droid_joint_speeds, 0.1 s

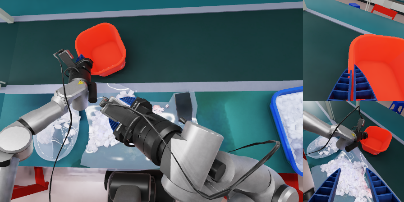R joints -46 -60 5 -135 96 -78 103, 367 -60 380, 43 66 -62, 84 -55 0, 55. L joints -79 28 -104 -46 20 46 -37, 681 220 111, 85 27 -45, 40 -89 21, 3. Camera 292 -199 867, 20 8 -98, 0 -100 -8

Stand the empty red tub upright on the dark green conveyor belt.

[0.00, 0.00, 0.00, 0.00, 0.00, 0.00, 0.00, 0.45, 0.20, 0.04, 0.49, -0.01, -0.37, 0.07, 0.26, 0.65]
